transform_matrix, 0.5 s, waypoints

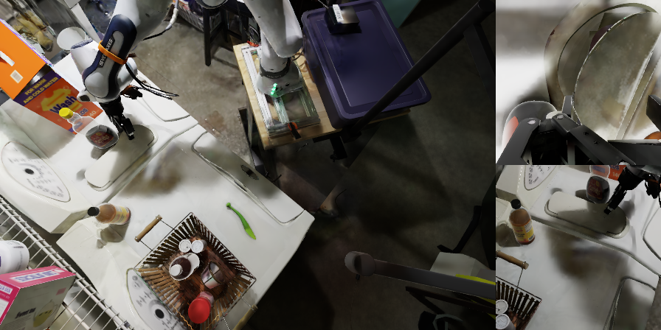R 661 146 61, 11 46 -88, -60 73 31, 71. Camera 289 637 930, -7 -26 -96, -96 26 0
matrix: -0.790 -0.604 0.106 0.661 -0.499 0.733 0.462 0.146 -0.356 0.313 -0.880 0.061; gripper: 0.071

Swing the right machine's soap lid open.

matrix: -0.803 -0.589 0.090 0.627 -0.490 0.739 0.463 0.190 -0.339 0.328 -0.882 0.112; gripper: 0.051
